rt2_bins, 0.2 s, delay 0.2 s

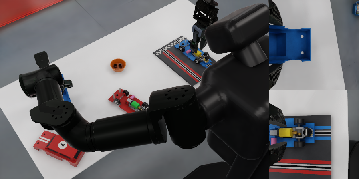R 458 -339 60, 1 -1 -100, -4 100 -1, 36. L 617 335 89, 50 -22 -84, -28 -96 9, 80. Camera -280 566 1170, 51 -36 -78, -59 -81 -1

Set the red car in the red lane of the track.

0 123 151 127 129 122 132 159 119 121 136 111 125 129 73
